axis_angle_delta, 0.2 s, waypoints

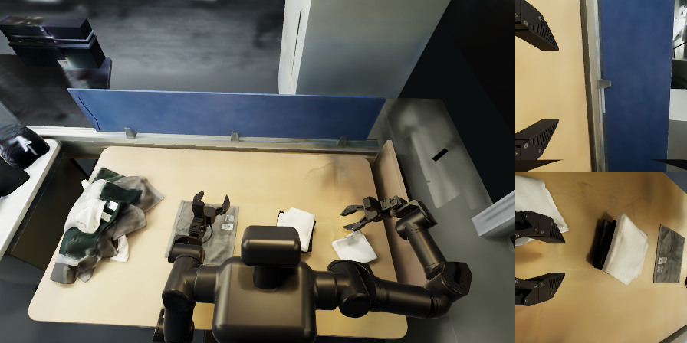R 367 -364 113, 3 60 -80, 100 5 7, 52. L 484 228 126, 95 -16 -27, -16 -99 0, 108. Camera -183 27 1282, 57 1 -82, 3 -100 1

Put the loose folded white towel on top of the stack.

right position: -1.2 -1.3 -0.9; rotation: -0.27 0.15 0.95 8.8; gripper: 5.1
